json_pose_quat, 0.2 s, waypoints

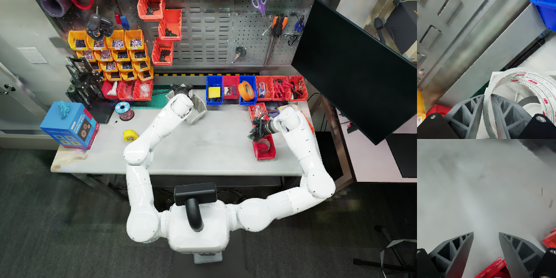R 464 -314 110, 28 50 -82, 82 -57 -7, 30. L 777 58 193, 86 2 -51, -38 -64 -66, 7. Camera -153 -39 1189, 50 -3 -87, -10 -100 -2
{"right": {"position": [0.464, -0.314, 0.110], "rotation": [0.167, -0.851, -0.432, -0.247], "gripper": 0.030}, "left": {"position": [0.777, 0.058, 0.193], "rotation": [0.218, -0.791, 0.361, -0.443], "gripper": 0.007}}

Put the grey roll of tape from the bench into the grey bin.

{"right": {"position": [0.424, -0.363, 0.110], "rotation": [0.144, -0.843, -0.466, -0.227], "gripper": 0.027}, "left": {"position": [0.788, 0.071, 0.154], "rotation": [0.217, -0.803, 0.368, -0.415], "gripper": 0.000}}
